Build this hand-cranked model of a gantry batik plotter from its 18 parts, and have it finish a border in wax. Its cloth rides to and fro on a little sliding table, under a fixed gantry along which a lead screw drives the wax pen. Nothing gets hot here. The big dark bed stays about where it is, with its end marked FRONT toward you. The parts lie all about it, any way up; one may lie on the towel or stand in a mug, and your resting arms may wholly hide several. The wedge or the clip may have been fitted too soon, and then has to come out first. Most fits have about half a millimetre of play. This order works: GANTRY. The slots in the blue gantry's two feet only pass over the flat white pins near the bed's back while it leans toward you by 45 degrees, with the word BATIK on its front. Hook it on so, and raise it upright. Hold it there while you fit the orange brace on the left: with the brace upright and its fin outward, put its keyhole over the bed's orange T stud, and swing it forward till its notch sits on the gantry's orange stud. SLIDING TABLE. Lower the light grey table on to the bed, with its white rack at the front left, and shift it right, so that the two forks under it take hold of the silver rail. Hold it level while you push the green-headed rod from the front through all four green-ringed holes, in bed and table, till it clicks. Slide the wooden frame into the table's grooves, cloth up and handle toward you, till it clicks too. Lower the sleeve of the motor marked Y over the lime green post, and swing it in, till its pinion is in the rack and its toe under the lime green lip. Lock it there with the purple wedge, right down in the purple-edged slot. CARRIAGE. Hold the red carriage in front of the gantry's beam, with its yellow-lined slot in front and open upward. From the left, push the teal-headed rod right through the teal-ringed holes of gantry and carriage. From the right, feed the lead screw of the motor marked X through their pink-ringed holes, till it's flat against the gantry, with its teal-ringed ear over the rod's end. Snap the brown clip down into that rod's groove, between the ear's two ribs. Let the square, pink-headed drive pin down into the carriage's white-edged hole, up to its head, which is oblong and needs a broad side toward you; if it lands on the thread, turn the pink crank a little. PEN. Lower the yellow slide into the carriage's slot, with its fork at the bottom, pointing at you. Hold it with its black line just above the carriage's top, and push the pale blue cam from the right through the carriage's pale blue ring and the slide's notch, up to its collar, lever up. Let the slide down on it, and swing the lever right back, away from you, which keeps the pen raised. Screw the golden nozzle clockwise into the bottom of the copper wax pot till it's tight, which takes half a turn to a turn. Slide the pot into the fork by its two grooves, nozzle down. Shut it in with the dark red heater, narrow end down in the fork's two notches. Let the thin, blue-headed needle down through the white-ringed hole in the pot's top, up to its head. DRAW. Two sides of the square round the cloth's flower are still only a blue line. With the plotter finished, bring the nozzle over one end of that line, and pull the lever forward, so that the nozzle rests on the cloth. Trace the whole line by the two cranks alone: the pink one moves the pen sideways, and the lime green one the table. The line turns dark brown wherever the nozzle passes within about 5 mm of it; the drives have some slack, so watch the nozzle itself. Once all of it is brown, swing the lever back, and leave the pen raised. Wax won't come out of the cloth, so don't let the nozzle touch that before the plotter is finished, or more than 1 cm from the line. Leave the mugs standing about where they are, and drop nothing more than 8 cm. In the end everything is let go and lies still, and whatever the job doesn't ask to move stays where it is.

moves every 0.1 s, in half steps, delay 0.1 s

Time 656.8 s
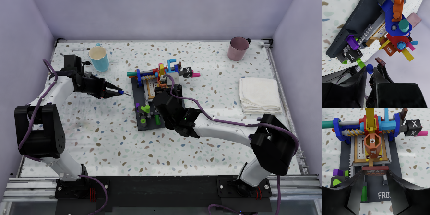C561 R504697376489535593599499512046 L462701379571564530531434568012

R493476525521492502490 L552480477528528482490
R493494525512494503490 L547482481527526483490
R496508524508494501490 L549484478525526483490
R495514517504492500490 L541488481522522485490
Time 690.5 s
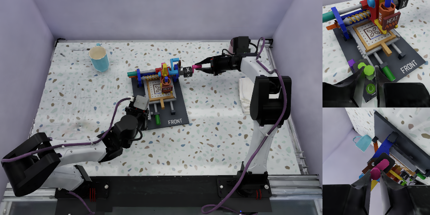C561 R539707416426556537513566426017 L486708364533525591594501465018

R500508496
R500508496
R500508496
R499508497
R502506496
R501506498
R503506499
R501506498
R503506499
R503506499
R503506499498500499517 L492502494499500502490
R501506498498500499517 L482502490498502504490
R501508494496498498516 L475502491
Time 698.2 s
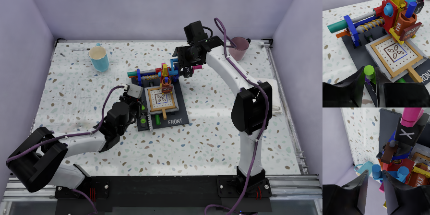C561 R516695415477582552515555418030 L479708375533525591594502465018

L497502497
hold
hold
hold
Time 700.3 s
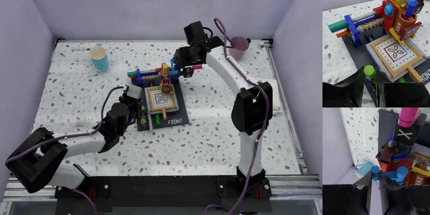C561 R516693413477583551515555418015 L479708375534525591594501465018

R512458448502500501490
R509466454504502502490
R508468458507502503490
R509474460507502503490
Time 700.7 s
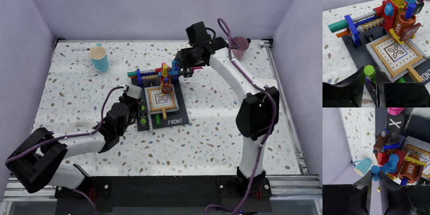C561 R517690407477583551516555418015 L479708375534525591594501465018

R508478462507504503490
R506484466509504504490
R505486467509504504490
R505492469509504504490
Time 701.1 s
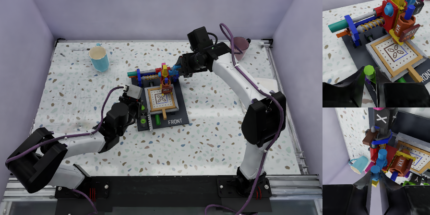C561 R519691400477584550516554417015 L479708375534525591594501465018

R505494474511504505490
R505496478511504505490
R504494482509504504490
R503490488509504504490
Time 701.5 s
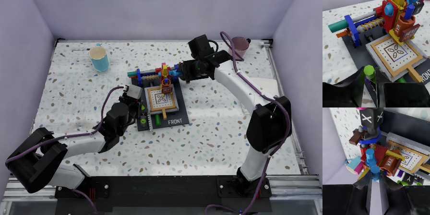C561 R519694396477584550516554417015 L479708375534525591594501465018

R502488490509504504490
R501486492509504504490
R500488496507504503490
R500488500506504502490
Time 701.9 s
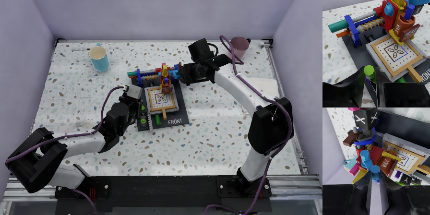C561 R520696395478584550516554417015 L479708375534525591594501465018

R499494502506504502490
R499494502
R499494502506504502490
R499492502506504502490
R499492502506504502490
R499492502
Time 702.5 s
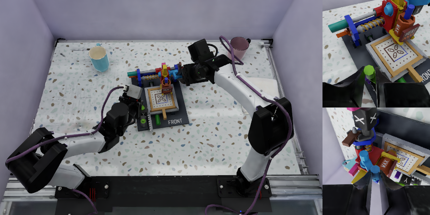C561 R519696394478584550516554417015 L479708375534525591594501465018

R500488504506502502490
R500490504
R500490504
R501490503
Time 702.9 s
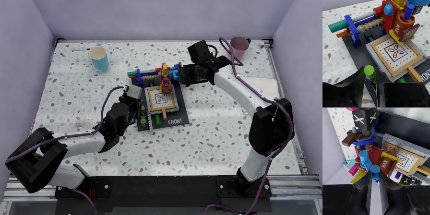C561 R519696395478583551516555418015 L479708375534525591594501465018

R501492503
R502496501
hold
hold
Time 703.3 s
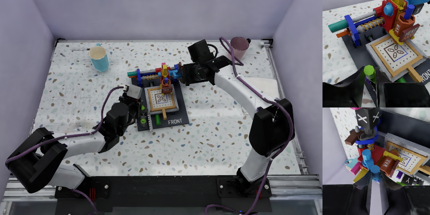C561 R519695395477582552515556418015 L479708375533525591594501465018

hold
R501500498498500499520 L489504495497500503490
R501500498498500499520 L478510490496500505490
R502502494496500498518 L471510485496500505490
R504506491494498498500 L471510485
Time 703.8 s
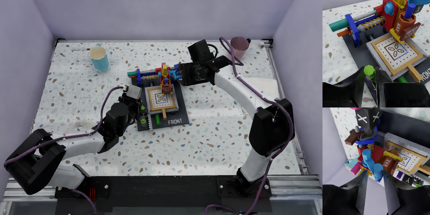C561 R519695395477582552515556418033 L478708374534526591594502465018

R514480478496494500500 L477510483497498503490
R524456465495490502500 L481510483497496501490
R524450465497490503500 L484510487497494501490
R524432475500486509500 L484510487497494501490
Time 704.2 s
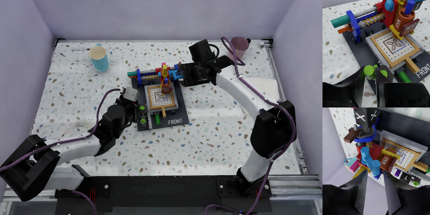C561 R521691392476582551516555418033 L476708371535526590593500464018

R520424494503482512500 L484510487498492504490
R515430500503480514500 L485510485498492504490
R527444518502474520500 L486510483498492504490
R537460531500470524500 L488510482498494504490
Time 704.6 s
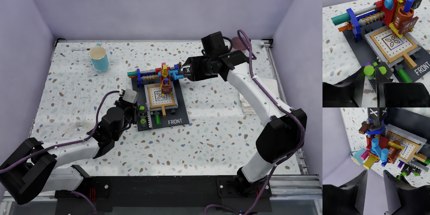C561 R525680393469579553516559421033 L476708369534526590593501464018

R550474546504466530500 L491508481499494502490
R550486556507462534500 L494508480499494502490
R521506537504464526500 L491510485499492502490
R516518539506462527500 L493508486499492502490
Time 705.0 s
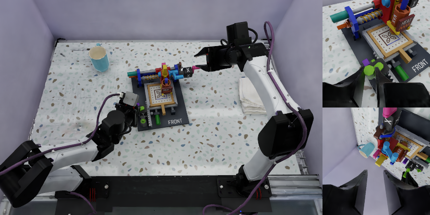C561 R538677401455573552513563423033 L477708366535526590593501464018

R522518540510462528500 L495508487499492502490
R519510537512466527500 L494508489498494504490
R535526546510472526500 L499504493499494502490
R532536542511472524500 L503498497
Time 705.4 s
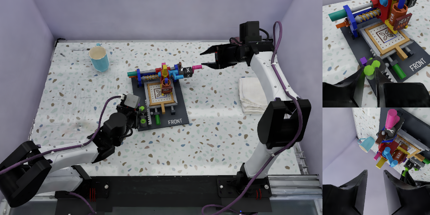C561 R543681406443567547514565425033 L478708365534526590594501465018

R535544546510472526500 L510492498500494500490
R534560543509474526500 L512494498
R532568538507478525500 L512494498
R524570530507480523500 L514494497
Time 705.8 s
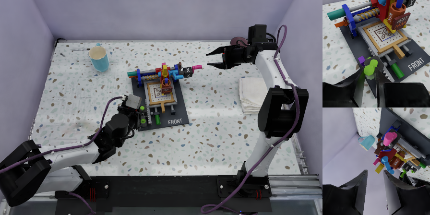C561 R550690412434561543514566426033 L479708364532527591594501467018

R513554521506482520500 L514494497
R493554512500486515500 L518492499
R477554503495488511500 L520490500503502499490
R469554497492492509500 L524488500
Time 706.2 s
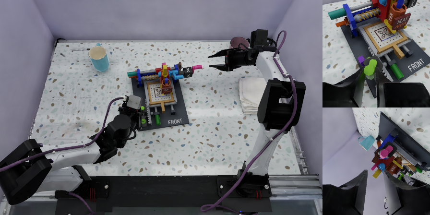C561 R552696415430558542513568428033 L479708364530527592595501468018

R466556494490492509500 L525488498503504497490
R464554493488494508500 L525488498502504494490
R471542496488494508500 L531486498502506494490
R482534496491496507500 L534484502503506493490
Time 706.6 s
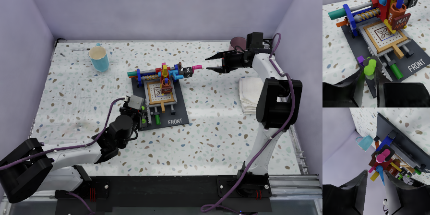C561 R548700414429558540514567427033 L480708364529526592595502469018

R490528498491496505500 L539484502503506493490
R492526499493496506500 L532490501502508494490
R490526498493496506500 L526494500502508496490
R490526498493496506500 L518500499502508496490
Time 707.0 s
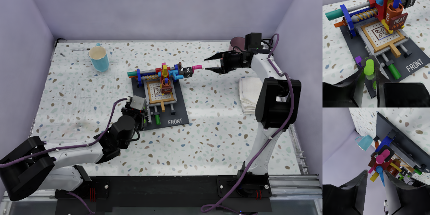C561 R548700414429558540514567427033 L481708363529526592595503469018

R490526498493496506500 L517500501502508496490
R490526498493496506500 L518500499500508496490
R491524496493496506500 L518500499500508496490
R491516496493496506500 L518500499500508496490
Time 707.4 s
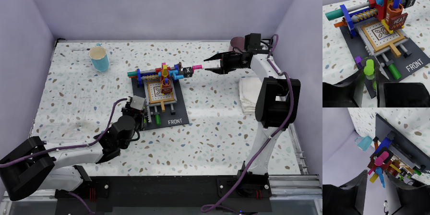C561 R548704415428558538514565426033 L481708363529526592595503469018

R492504494498498506500 L518500499500508496490
R493496495 L518500499500508496490
R497494497 L517500501500506496490
R499492497 L513500499501506498490
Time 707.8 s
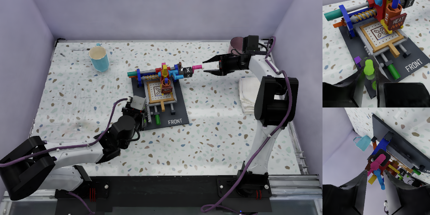C561 R547705414427557537513565425033 L483708363532526591594502467018

R500492500 L506500501
R502494501
R502494501
R501494498
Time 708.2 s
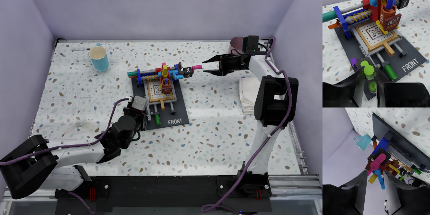C561 R547705414427557537513565425033 L484708363534526591594502465018

R501494498
R501494498
R502494501
R502492501
R502492501
R491498505 L507494505501498498490
R481502509 L517486507502496496490
R472506510 L517488507
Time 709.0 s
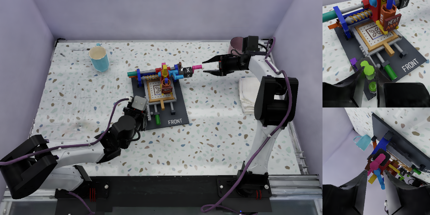C561 R546705414426557537512565425033 L484708363534526591594502465018

R467510510 L515488506
R477514507 L508488506501498494490
R483516508 L507488505501498494490
R488518508 L507488505501498494490
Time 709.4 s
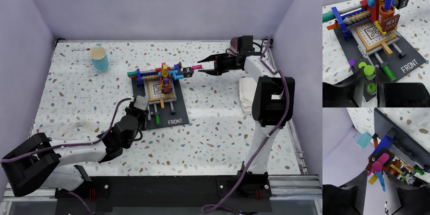C561 R541704415425555536513566426033 L485708364533526591594503465018

R488518508 L507488505501498494490
R489518506 L507488505501498494490
R494516508500502496500 L504492502500500496490
R500514509500504496500 L498498499501500498490
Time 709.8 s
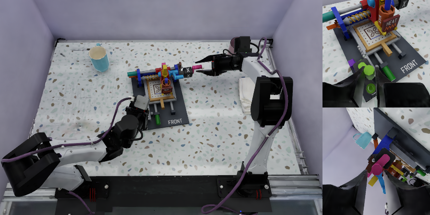C561 R539705414425555536512566426033 L486708364533526591594502466018

R503512508500504496500 L496500498
R505512509500504496500 L496500498
R504514506498504495500 L496500498
R504514506498502495500 L496500498
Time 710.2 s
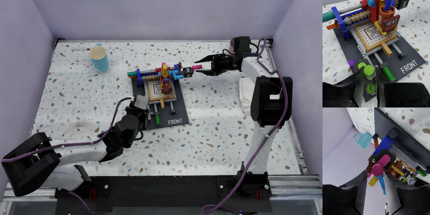C561 R539705415425555537512566426033 L486708364533526591594502466018

R503512503 L496500498
R501510503
R499508502
R499506502
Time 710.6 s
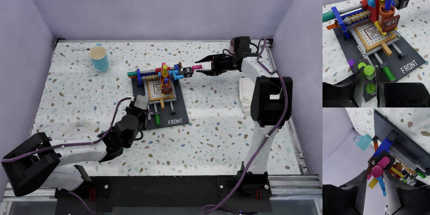C561 R539706415427557538513566426033 L486708364533526591594502466018

R499506502
R499504502
R499504502
hold
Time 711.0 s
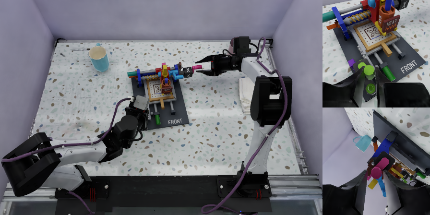C561 R539707416427557537513565425033 L486708364533525591594501466018

hold
hold
hold
hold
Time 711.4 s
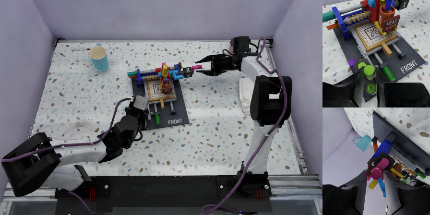C561 R539707416427557537513565425033 L485708364533525591594501466018

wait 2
R499500497502500501467
R498500499502500501467
R498500499500500500479
R500500500502500501484
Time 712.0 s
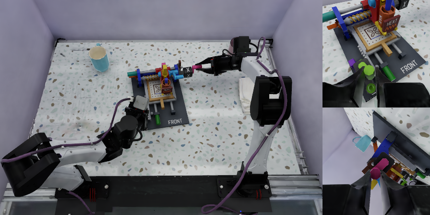C561 R539707416427557537513565425017 L485708364533525591594501466018

R500500500502500501484
R500500500500500500484
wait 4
R507486490502500501490
R515472480504500502490
R515474476507498503490
R516472474510498502490
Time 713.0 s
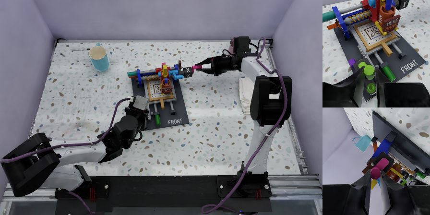C561 R540707415427557537513565425017 L485708364533525591594501466018

R512478472510498502490
R511482474510498502490
R510488476510498502490
R510492476508498501490
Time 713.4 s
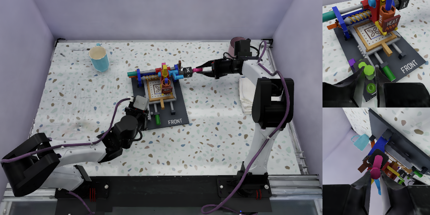C561 R540708411427556538513566426017 L485708364533525591594501466018

R510500478506498501490
R511506481
R510502487
R509504489502498501490
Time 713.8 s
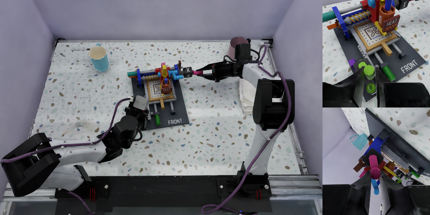C561 R540710409426556538512566426017 L485708364533525591594501466018

R508506492
R508510492
R508516492498500499490
R508522492
